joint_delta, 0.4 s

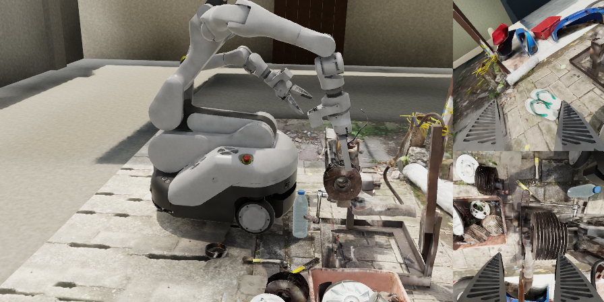R joints 76 -67 -146 -79 -73 56 -4, 530 -476 473, 25 6 -97, -7 100 5, 103. L joints 109 23 -10 -166 9 57 -7, 355 285 465, 80 3 -60, -28 -87 -41, 119. Base. Camera 432 -2029 1056, -19 92 -34, 98 20 0

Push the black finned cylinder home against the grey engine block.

R479506489573414485345501 L500500500500500500500501 B500500500
